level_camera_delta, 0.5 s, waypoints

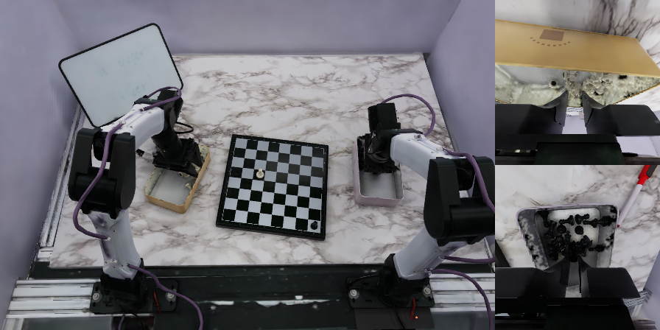R 360 929 501, 22 90 38, 97 -18 -14, 18. L -139 919 495, 17 98 -5, 23 1 97, 31. Camera 953, 1 88 48, 100 -1 0

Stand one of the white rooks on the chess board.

R500500500500500500482 L500500505500500500469
